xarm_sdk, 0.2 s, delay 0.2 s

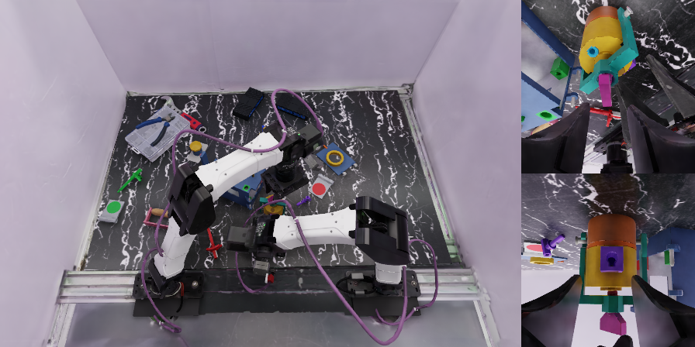R 171 5 78, 49 -8 -87, 16 99 0, 48. L 220 1 150, 1 -3 -100, -85 -53 1, 35. Camera -178 29 962, 50 1 -87, -1 -100 -1
right.set_servo_cartesian([171.2, 4.8, 77.8, -179.7, 29.8, 171.1])
right.set_gripper_position(472)
left.set_servo_cartesian([220.5, 0.8, 149.6, 179.7, -1.9, -57.9])
left.set_gripper_position(341)

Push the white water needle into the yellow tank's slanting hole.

right.set_servo_cartesian([168.6, 8.5, 83.5, -180.5, 29.8, 170.5])
right.set_gripper_position(479)
left.set_servo_cartesian([220.4, 2.6, 155.8, 178.9, -1.9, -55.5])
left.set_gripper_position(343)
